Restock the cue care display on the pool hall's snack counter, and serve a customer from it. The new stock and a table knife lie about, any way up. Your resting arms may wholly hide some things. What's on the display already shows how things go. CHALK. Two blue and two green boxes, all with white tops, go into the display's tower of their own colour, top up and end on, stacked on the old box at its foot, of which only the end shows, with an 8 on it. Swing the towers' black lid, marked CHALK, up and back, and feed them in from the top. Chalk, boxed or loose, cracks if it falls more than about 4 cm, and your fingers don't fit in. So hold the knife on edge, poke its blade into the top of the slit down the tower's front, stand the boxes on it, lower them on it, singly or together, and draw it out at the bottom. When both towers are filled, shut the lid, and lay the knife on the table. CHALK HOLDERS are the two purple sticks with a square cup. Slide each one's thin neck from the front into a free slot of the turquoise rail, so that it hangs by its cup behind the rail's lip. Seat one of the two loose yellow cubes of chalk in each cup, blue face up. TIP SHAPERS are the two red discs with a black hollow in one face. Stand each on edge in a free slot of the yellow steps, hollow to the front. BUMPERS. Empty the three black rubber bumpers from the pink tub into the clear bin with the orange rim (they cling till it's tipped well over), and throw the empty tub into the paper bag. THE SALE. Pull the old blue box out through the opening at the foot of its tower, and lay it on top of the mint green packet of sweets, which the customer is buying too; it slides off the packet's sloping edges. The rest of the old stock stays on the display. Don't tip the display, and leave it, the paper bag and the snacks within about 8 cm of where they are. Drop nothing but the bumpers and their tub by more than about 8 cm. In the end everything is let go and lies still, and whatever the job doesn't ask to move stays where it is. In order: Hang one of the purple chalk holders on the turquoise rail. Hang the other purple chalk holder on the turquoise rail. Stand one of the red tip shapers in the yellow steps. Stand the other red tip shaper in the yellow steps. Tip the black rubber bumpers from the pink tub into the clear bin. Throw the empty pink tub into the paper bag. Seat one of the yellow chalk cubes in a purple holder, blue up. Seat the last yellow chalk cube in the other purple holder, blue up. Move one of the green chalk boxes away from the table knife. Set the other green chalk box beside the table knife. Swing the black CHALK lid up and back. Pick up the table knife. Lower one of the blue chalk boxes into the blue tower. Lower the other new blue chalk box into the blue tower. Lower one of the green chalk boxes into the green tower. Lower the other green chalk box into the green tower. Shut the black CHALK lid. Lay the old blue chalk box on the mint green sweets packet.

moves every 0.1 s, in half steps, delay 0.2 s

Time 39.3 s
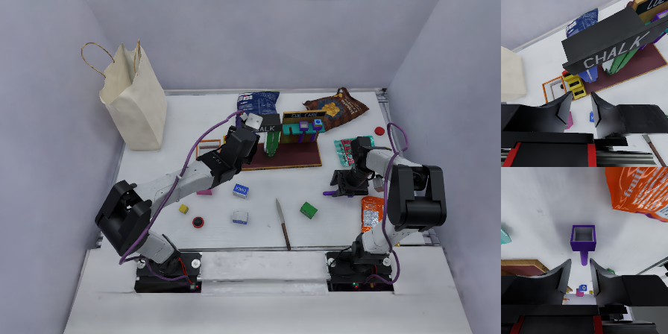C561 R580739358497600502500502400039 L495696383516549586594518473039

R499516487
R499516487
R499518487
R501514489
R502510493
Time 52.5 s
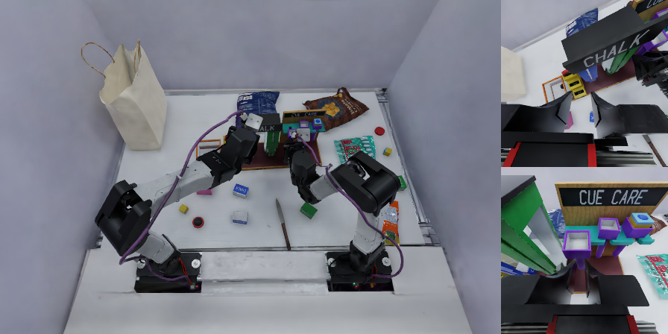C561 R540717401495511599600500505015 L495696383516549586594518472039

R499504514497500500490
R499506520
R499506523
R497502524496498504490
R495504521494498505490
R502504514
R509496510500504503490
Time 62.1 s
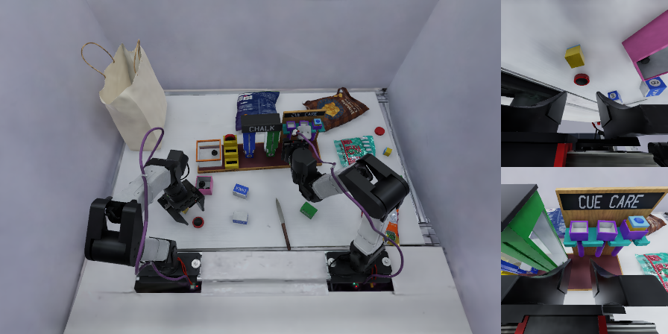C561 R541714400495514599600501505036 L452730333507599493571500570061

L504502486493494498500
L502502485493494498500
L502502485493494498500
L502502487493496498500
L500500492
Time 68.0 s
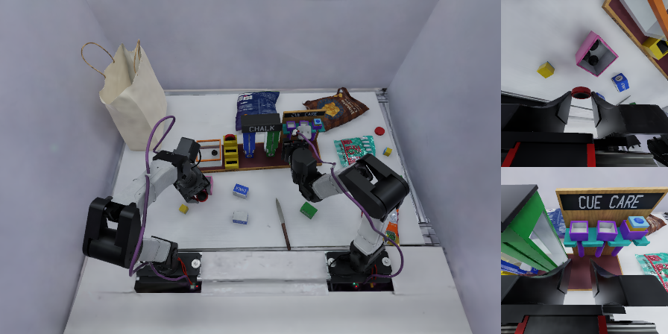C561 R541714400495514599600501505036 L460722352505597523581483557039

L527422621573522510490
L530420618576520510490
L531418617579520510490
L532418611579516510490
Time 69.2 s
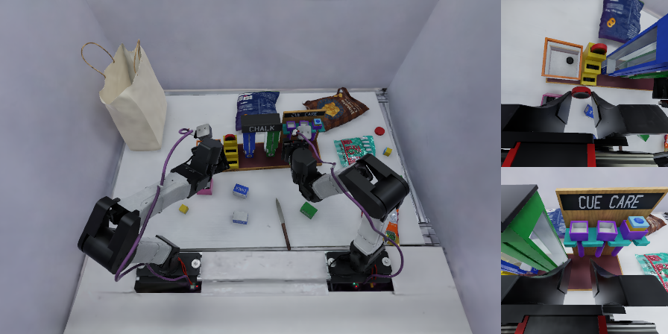C561 R541714400495514599600501505036 L474712379505558581595472514039

L520414571576488510490
L517418565572486511490
L516424558566486514490
L517438552556486517490
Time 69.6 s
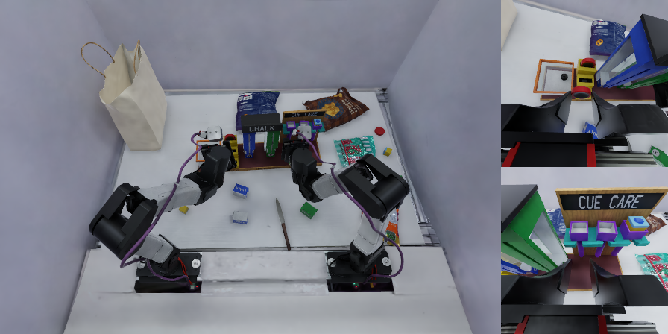C561 R541714400495514599600501505036 L480711387501534594598480506039

L518450551549488518490
L513462550539490514490
L508462554534490508490
L502458547527492503490
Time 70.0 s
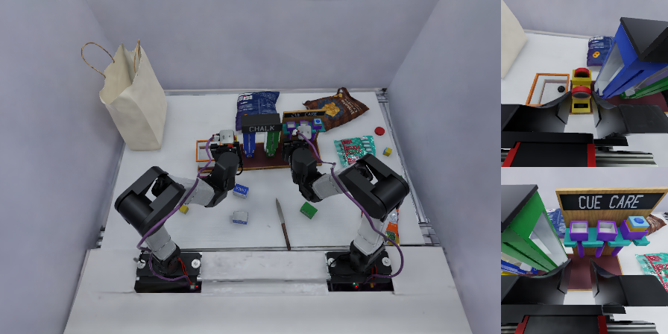C561 R541714400495514599600501505036 L483715391496520598600494505039

L498456537523494498490
L494462524517496498490
L492468521514496498490
L490474519511496498490
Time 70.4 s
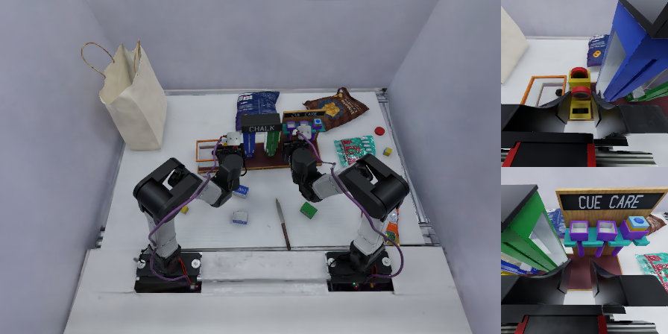C561 R541714400495514599600501505036 L484718394495517598600498505039

L490476519510496499490
L489478518510496499490
L489478518510496499490
L488482516508496500490
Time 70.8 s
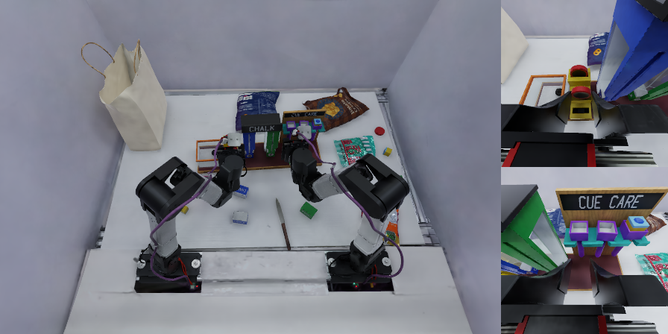C561 R541714400495514599600501505036 L484719394495518598600500505039

L488480516508496500490
L488480516507496499490
L488478516507496499490
L488480516507496499490
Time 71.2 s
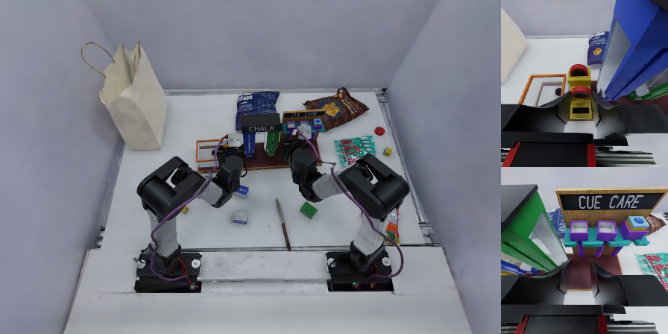C561 R541714400495514599600501505036 L484720394495518598600500505039

L488480516507496499490
L488480516507496499490
L489480515507496499490
L497480511507498499490
L505480509507500496490
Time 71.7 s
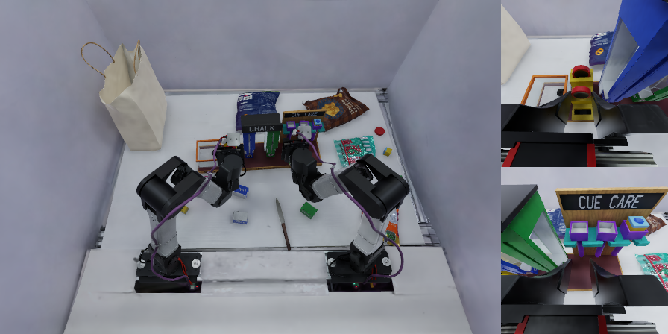C561 R541714400495514599600501505036 L482720395493518598600501507039

L508480506507500496490
L507484505506500495490
L505490503
L503494500
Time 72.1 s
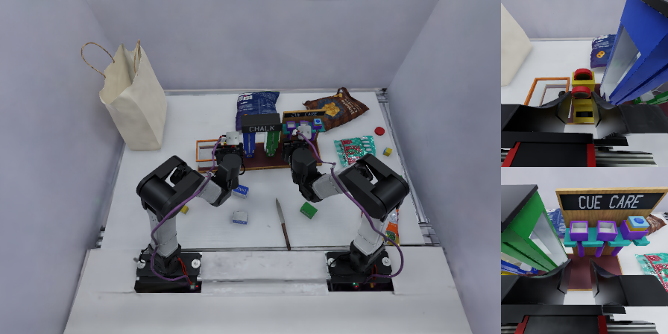C561 R541714400495514599600501505036 L482718396493516599600501507039

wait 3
L504504499
L507508499501502499490
L507514499
L504518499
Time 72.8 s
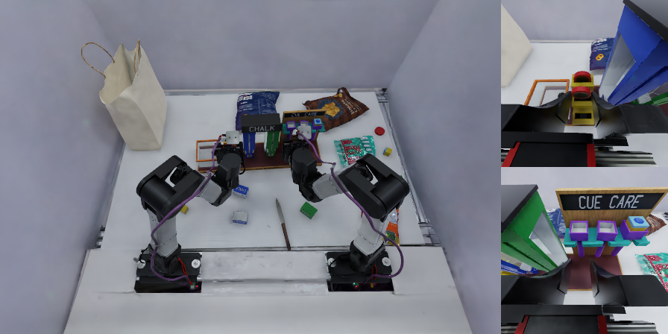C561 R541714400495514599600501505036 L483717397493514599600500507039

L503514497
L502514496
L502516496500500500490
L500520494
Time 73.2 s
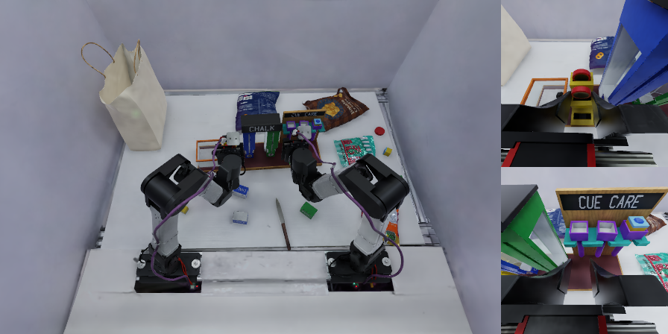C561 R541714400495514599600501505036 L483719397494514599600499507039

L499518493
L499516493
L499516493
L499516493496502504490
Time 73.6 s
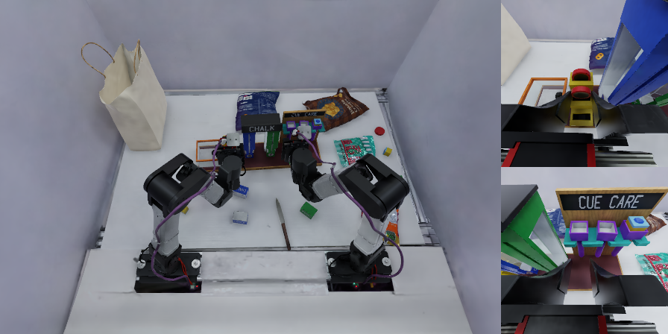C561 R541714400495514599600501505036 L483720397493513599600498507039

L499516493496502504490
L499516493494502505490
L499516493496502504490
L499516493496502504490
L499516493496502504490
L499516493494502505490
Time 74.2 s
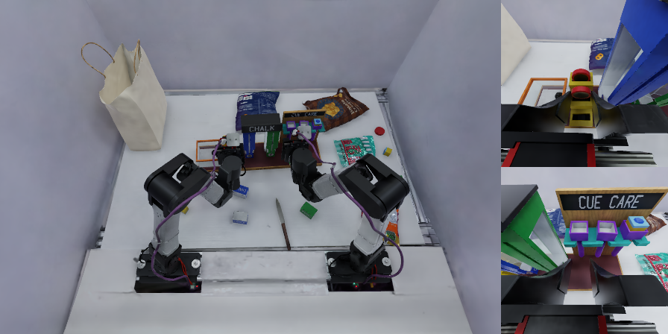C561 R541714400495514599600501505036 L483720397493512599600498507039

L499516493494502505490
L499516493494502505490
L498514491494500505490
L498504491497500503490
L498492491500500500490
L499492490
L498492491
L499484499
L499482499
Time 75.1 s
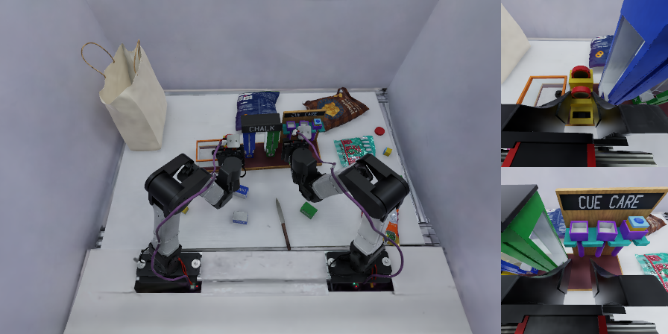C561 R541714400495514599600501505036 L483721396493513599600499507039

L499482499
L499482499
L499484499
L499484499
L499484499
L499484499
L499484499
L499484499
L499484499
L499490499
L497496500501498499490
L497502500
L497506500500498500490
L497506500
L497506500
L497504500
L497504500
L497504500
L497504500
L497504500
L497504500
L497504500
hold
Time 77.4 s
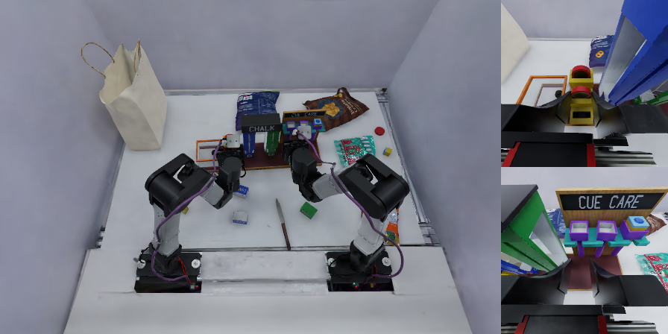C561 R541714400495514599600501505036 L483721396493513599600499507039

hold
hold
L497500500500500500514
L499500499500500500509
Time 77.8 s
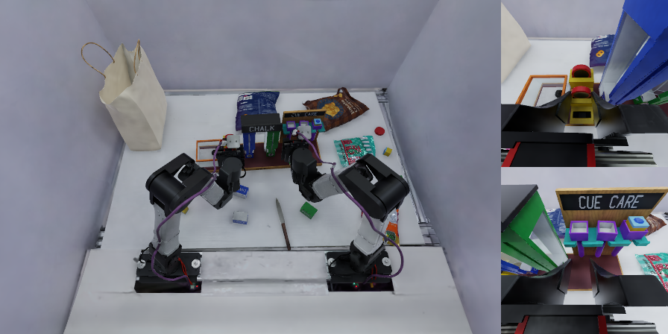C561 R541714400495514599600501505036 L483722396493513599600499507039

L500498500500500500508
L494498502
L496498504
L496500504
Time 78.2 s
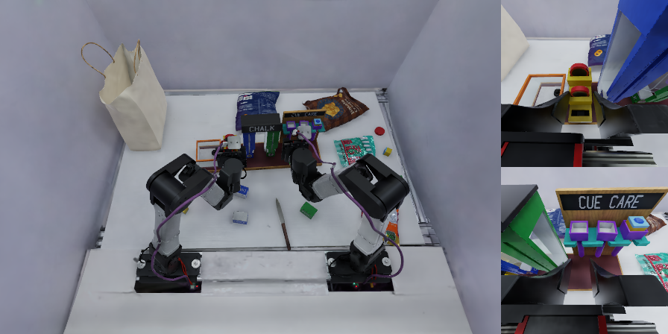C561 R541714400495514599600501505036 L484722395494513599600499506048

L496498504
L496498504
L496498504
L496498504
L496498504
L496500504
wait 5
R525510489493508498526 L499494490499500501500
R552520478486516499526 L500488479497498503500
R558522475485518498519 L499486474
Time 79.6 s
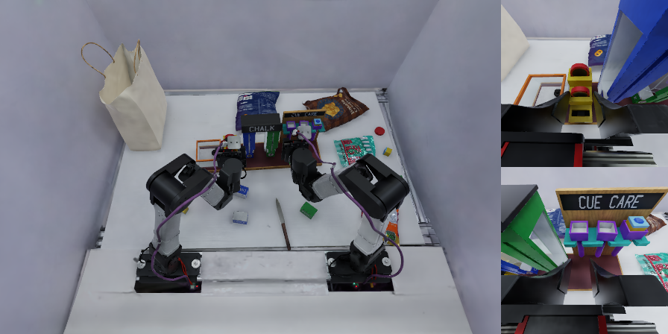C561 R541714400495514599600501505043 L484722395494513599600499506048

R576518468482524498500 L500478470
R590514468482528498500 L501468465
R594518464480530496500 L503464465
R601516466479534497500 L509456468507498496500
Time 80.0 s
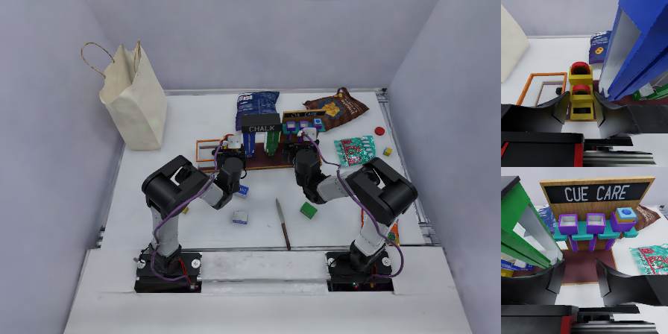C561 R548716396501520598600502498062 L483721393494517598600502506048

R604518469477536499500 L514450471509500492500
R595520472477534499500 L518452476510502491500
R602522476476538497500 L524456476512506489500
R605522479475540499500 L527460482511506488500
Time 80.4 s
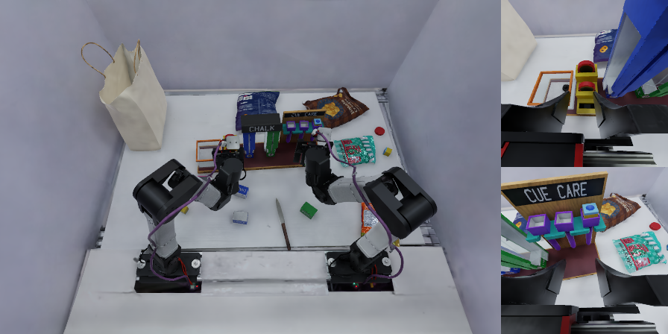C561 R561714393514526596599503484062 L481718390490518598599505509048

R589522483477534499500 L526466485511506488500
R590510495479538500500 L528466486512506487500
R587496508483540505500 L529466488512506487500
R572490511487534503500 L530466489512506487500
